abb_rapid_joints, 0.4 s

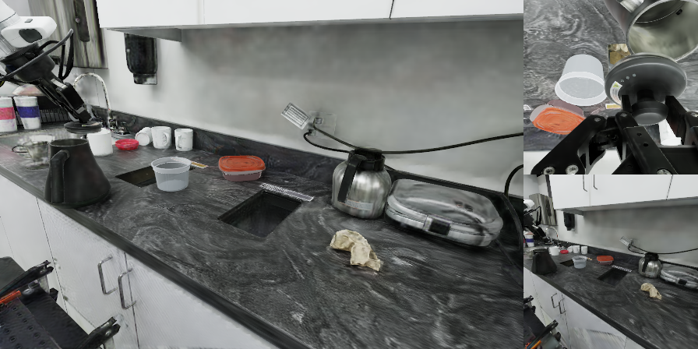R joints 6 -48 36 -165 11 152 30, 364 217 226, 56 1 -83, 2 100 2, 37. Camera 46 -507 348, 80 48 -36, 53 -84 7
MoveAbsJ [6.2,-47.6,35.7,-164.6,11.0,151.5,30.5], vmax, fine, tool0;
g_MoveTo 37.2;

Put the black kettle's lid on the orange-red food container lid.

MoveAbsJ [3.9,-36.9,23.1,-162.2,7.8,158.4,11.8], vmax, fine, tool0;
g_MoveTo 0.0;
